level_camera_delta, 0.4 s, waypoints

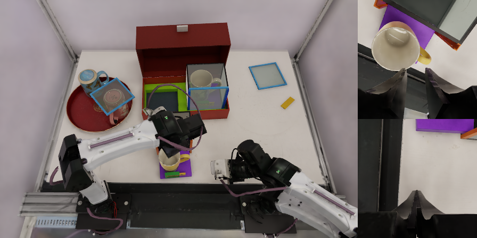R 147 896 272, -70 70 12, -7 -24 97, 0. L -23 805 336, -9 91 40, 83 -15 54, 28. Camera 981, -1 87 49, 100 1 0

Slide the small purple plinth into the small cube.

R404505487530523510500 L353441556540466468501
